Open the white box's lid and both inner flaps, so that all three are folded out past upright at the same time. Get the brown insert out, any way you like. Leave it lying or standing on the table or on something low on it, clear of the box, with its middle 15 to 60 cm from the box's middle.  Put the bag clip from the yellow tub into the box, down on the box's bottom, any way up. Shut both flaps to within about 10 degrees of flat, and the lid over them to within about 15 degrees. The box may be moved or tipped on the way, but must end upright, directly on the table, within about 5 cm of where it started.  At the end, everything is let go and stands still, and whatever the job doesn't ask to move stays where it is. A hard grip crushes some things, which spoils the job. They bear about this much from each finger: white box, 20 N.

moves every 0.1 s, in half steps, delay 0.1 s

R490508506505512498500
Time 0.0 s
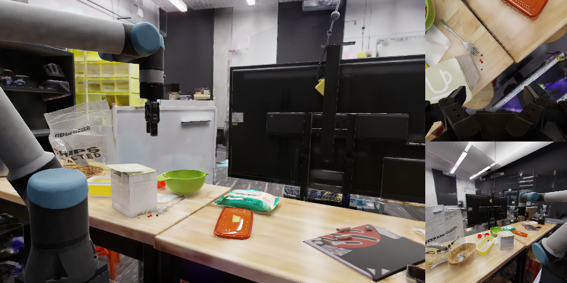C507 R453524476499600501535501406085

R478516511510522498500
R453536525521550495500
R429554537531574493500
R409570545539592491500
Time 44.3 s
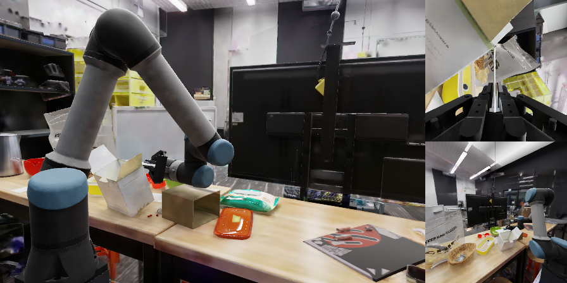C507 R438556520422500563514402517012

R543484552570500444500
R541480551578500437500
R538476545585500432500
R524472528582500434500
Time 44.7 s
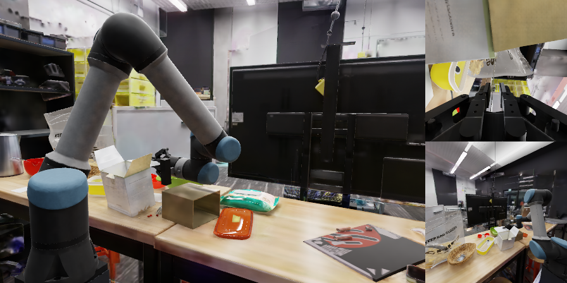C507 R442555526422500562493401490015

R511466513578500437500
R503468504563500449500
R499472497550500461500
R499478497532500474500
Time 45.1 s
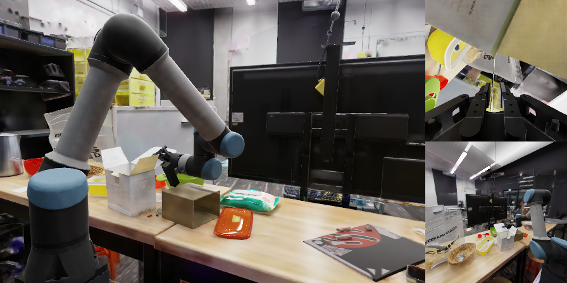C507 R444552528422500562469414460015

R499484497520500483500
R501490498512500490500
R501492498507500495500
R501494498
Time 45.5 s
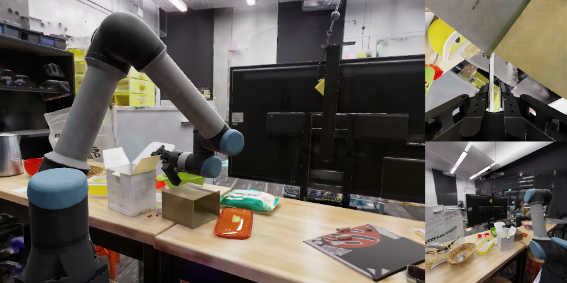C507 R444550528422500562462421452015

R503494499
R503494499
R503496499
hold
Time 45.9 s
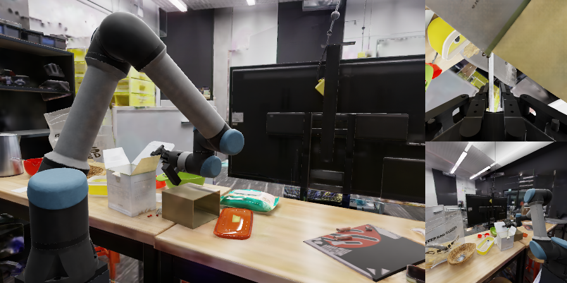C507 R444550528422499562461422450015

hold
hold
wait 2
R502500501498500499519
R505500503500500500519
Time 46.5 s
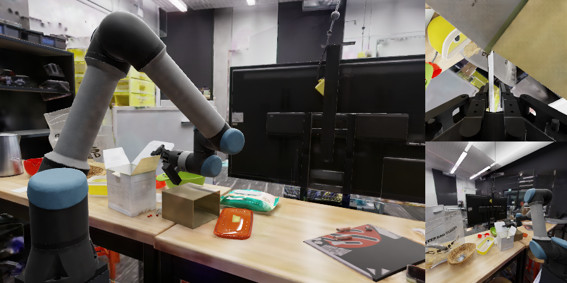C507 R444549528422499562461423450015

R513500505501500498519
R522500505501500498519
R553500476501500498512
R583498449
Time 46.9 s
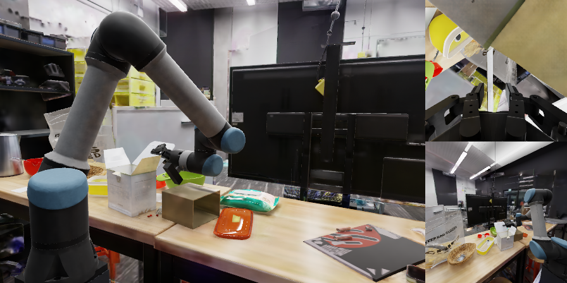C507 R445549528422500562460423450034

R609498421
R625498403
R622474406482504500500
R611450413464508499500
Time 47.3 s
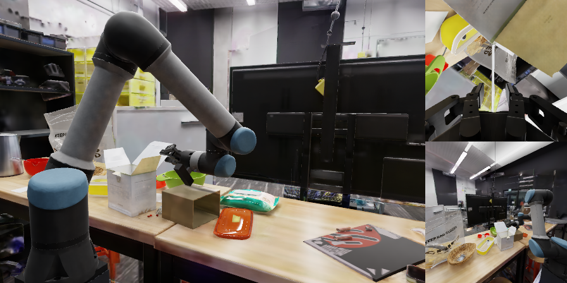C507 R457548520422501562460423450034

R571412447436516498500
R537386477417520495500
R512398495426518495500
R474404525421518483500
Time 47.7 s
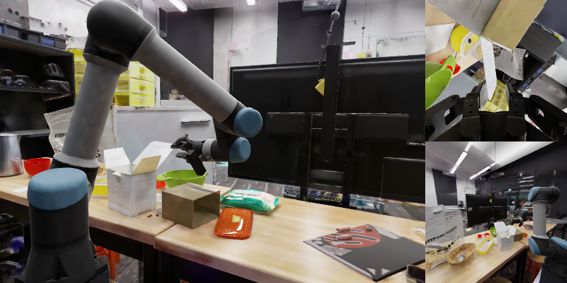C507 R467540513425515564457415469034

R467430528439512484500
R439432552431510473500
R408446576429504458500
R378458599425498445500
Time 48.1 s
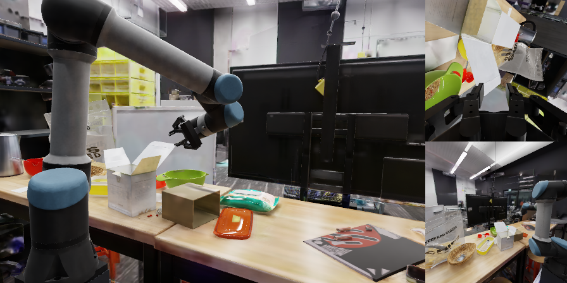C507 R464530516430539560450413498034

R356466619424492433500
R344470630424488426500
R338480637430484423500
R335488639433480420500
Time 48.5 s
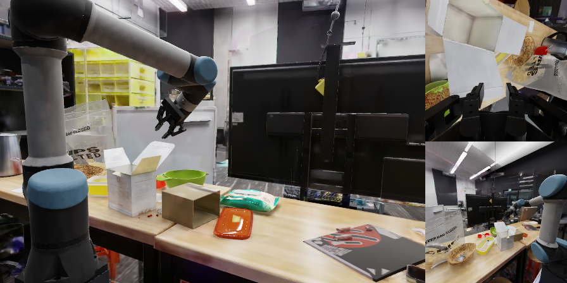C507 R448526528442572538430432521034

R336508640441474422500
R336526640449470421500
R336544640456464425500
R336558637460460425500
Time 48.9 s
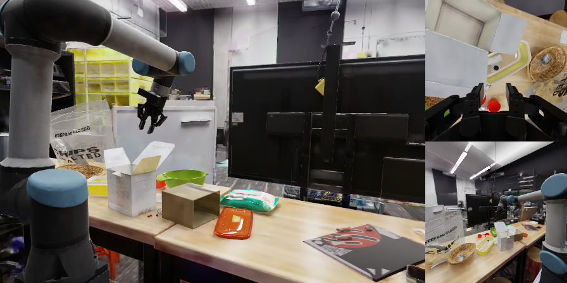C507 R429526545467594511410465527034

R349588624464460431500
R363616611466460435500
R404654572474468450500
R439684538479474462500
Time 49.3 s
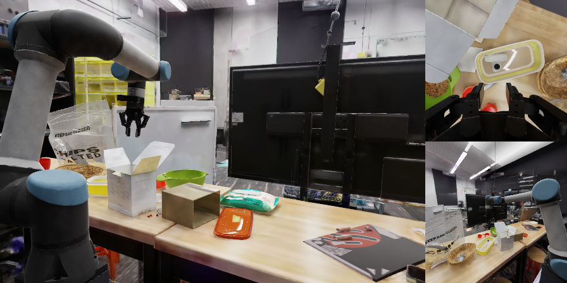C507 R412535560495600493401496515034

R473692508486482475500
R494690490490488484500
R502658483494492490500
R505628482495494493500
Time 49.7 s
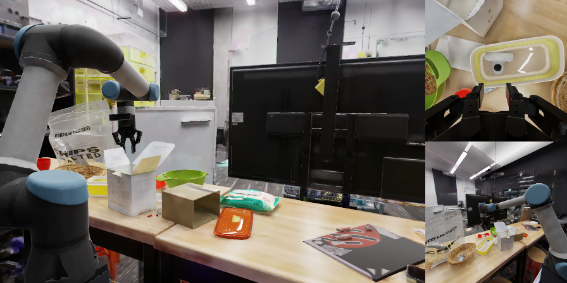C507 R407556563509599487401510507034

R503588486496496495500
R498556490
R497536494
R496522495
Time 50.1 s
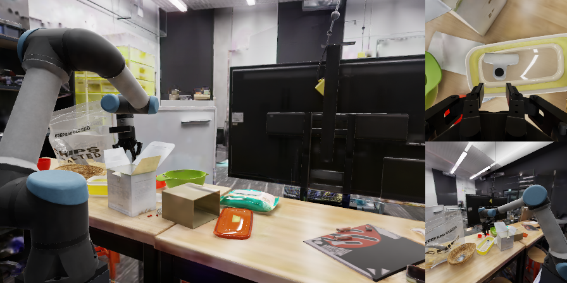C507 R408567562511598486401512506034

R496516495
R496514495
R496512495
R497508496
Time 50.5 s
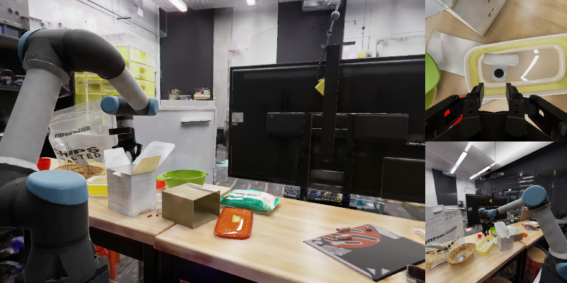C507 R408568562512598486401512505034

R498504499
hold
hold
hold
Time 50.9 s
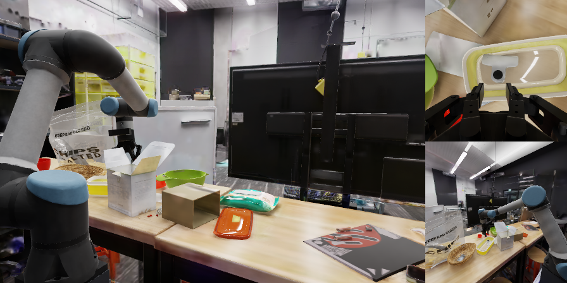C507 R408569561512598485401512505034

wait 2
R502506501497504505518
R503516499493506510518
R504538497484512518518
R506558497475518525518
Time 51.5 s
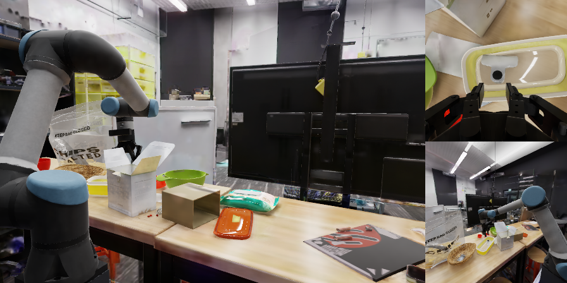C507 R408570561510598484401511505037

R505568494476518524511
R505574491481516519500
R502574488488510514500
R501572485494506508500
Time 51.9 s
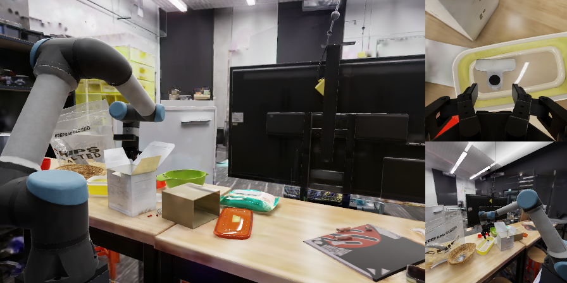C507 R408578560500597475401502511052

R500568482497504505500
R500564482
R501552485
R502542488
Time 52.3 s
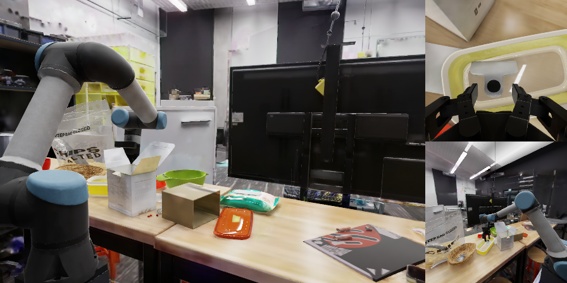C507 R408585559497596473401500513052

R502528492
R501518494
R502510496
R501506498
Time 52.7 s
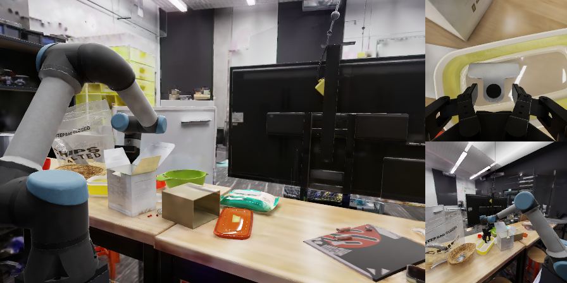C507 R408589558496596473401500513052

R501504498
R501504498
R501504498
hold
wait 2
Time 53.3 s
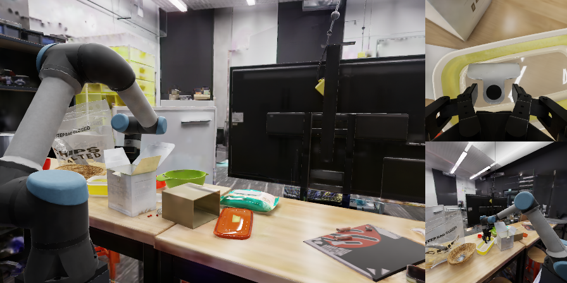C507 R408590557496596473401500513052

R502500501500500500460
R500498500500500500460
R500498500500500500460
hold
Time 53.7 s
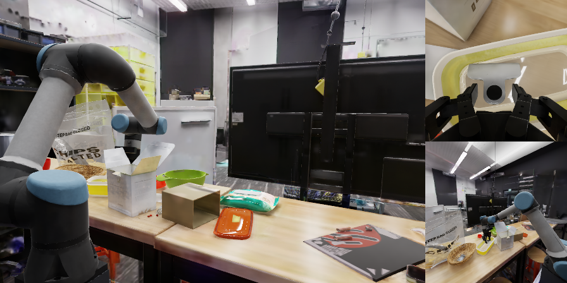C507 R408590557496596473401499513048

R500498500500500500460
R500498500500500500469
R500498500500500500469
R500498500500500500469
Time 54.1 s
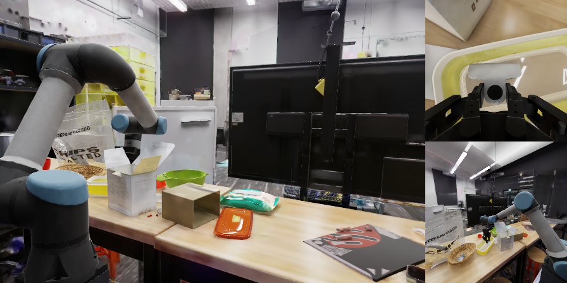C507 R408590557496596473401499513031

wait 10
R500484504
R501468507
R503430515
R503398520
R505364530
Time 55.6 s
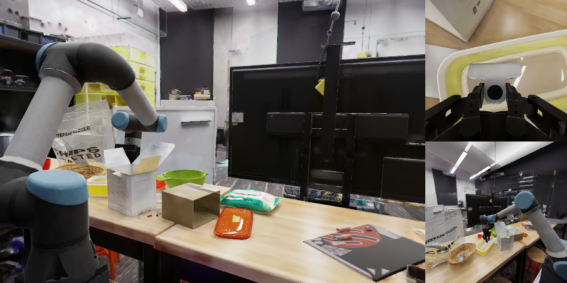C507 R408586558496596473401499513031

R506338539501502498490
R508316549
R508302558504506497490
R507294560504508497490
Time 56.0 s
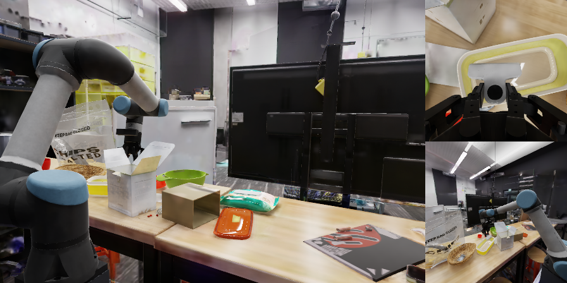C507 R409568563496596473401500514031

R509290561504508497490
R511300517507516495490
R516314474512524495490
R520356411515532492490
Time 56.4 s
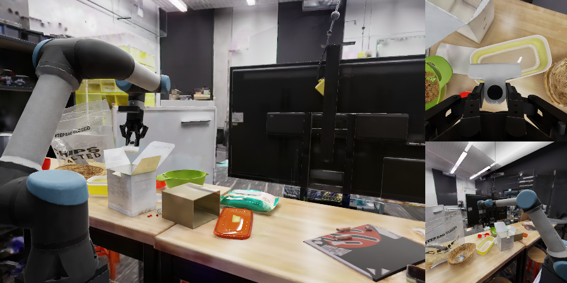C507 R410543569496597475402501518031

R523390361520540492490
R528428325521544491490
R531460302523546491490
R537490291523548490490
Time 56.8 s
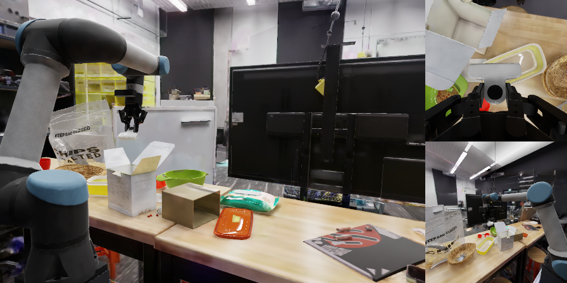C507 R413528555496598483405502533031

R543514288523550490490
R547540294523548490490
R551558303523546491490
R548580344517534493490
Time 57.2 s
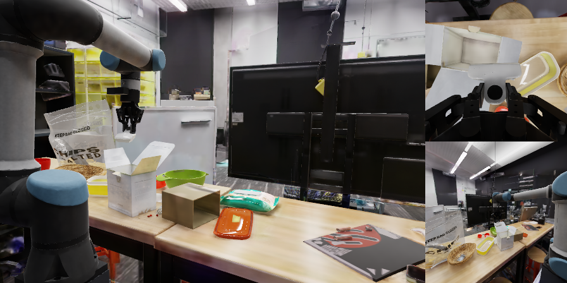C507 R418528530498600493414502551031

R545594384512524495490
R534588425506514497490
R527576453504508497490
R518554473
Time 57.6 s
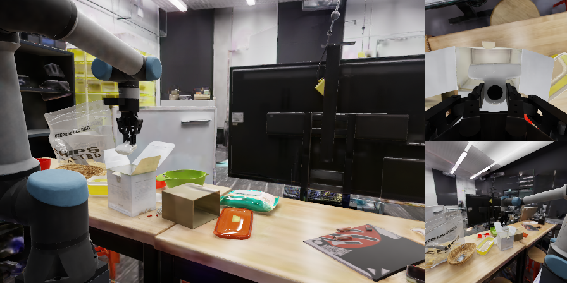C507 R423537515500600499421500561031

R512534486
R506520492
R504512497
R501508498
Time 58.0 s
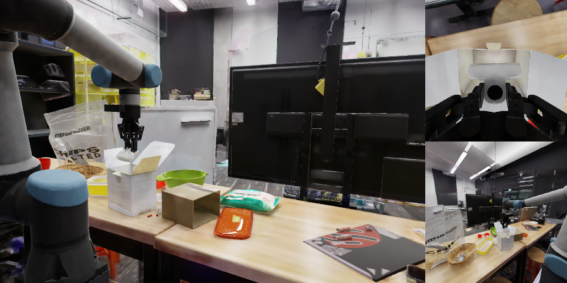C507 R425542513500600500422500562031

R501506498
R501504498
hold
hold
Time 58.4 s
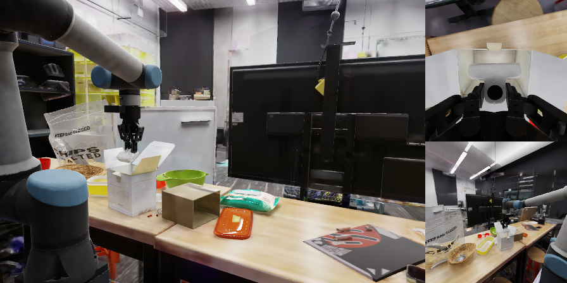C507 R425542512500600500421500562031

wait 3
R500512500
R500524500
R501558498500502500490
R503588499499504502490
R503616499
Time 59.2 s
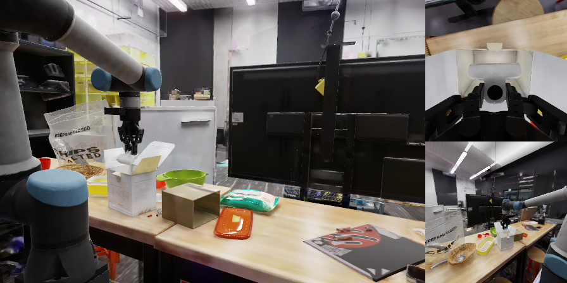C507 R425545512500600500421500562031

R501634498
R500646500
R498652499
R498654499
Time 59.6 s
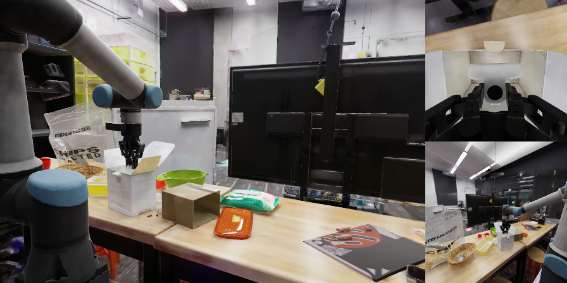C507 R426560512500600500422500563031

R498654499
R498630499
R498606499
R498580499
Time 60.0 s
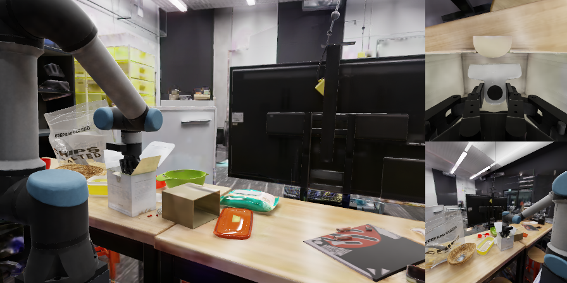C507 R426578512500600500422500563031

R498562499
R498544499
R498532499
R498520499
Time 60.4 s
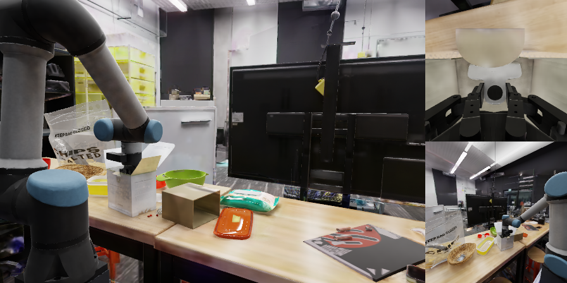C507 R426586512500600500422500563031

R498512499
R498508499
R498504499
hold
